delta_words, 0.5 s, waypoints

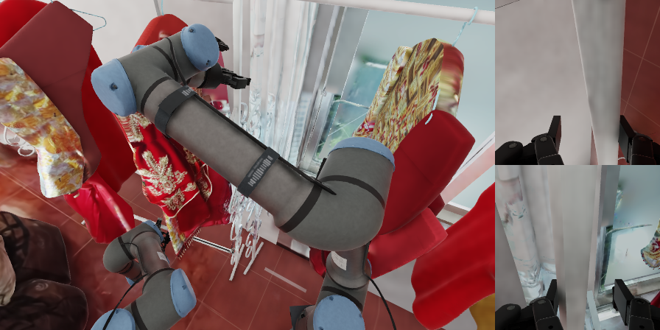R -18 331 671, 64 40 65, 71 0 -70, 53. L -591 1388 744, -22 53 82, -36 74 -57, 53. Camera 1960, 1 74 68, 100 -1 0

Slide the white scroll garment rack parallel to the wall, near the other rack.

R right 2 up 1 near 2 cw 1 close 1 L up 2 away 4 tipaway 0 close 1
